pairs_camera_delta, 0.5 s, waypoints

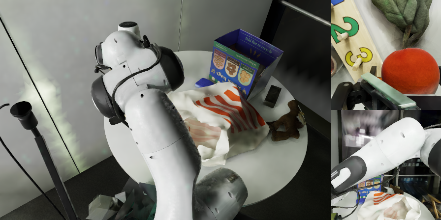R -139 -94 1193, -1 65 76, -60 -61 52, 87. Camera 868, 2 -66 -75

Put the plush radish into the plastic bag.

position x=-2 y=+0 z=+7 rotation rx=-0.2 ry=-0.6 rz=-0.1 grip=+1
